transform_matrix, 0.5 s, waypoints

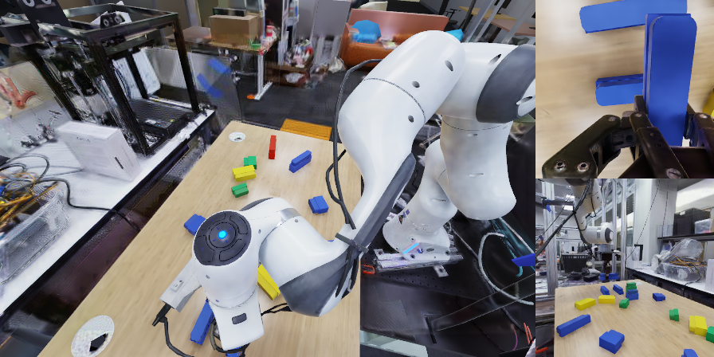R 520 376 120, 1 1 -100, -29 -96 -1, 32. Camera 452 489 696, 10 -69 -72, -98 -18 4
matrix: 0.958 -0.288 0.009 0.520 -0.288 -0.958 0.005 0.376 0.007 -0.008 -1.000 0.120; gripper: 0.032

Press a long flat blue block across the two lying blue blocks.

matrix: 0.987 -0.159 0.003 0.550 -0.159 -0.987 0.005 0.429 0.003 -0.006 -1.000 0.084; gripper: 0.000
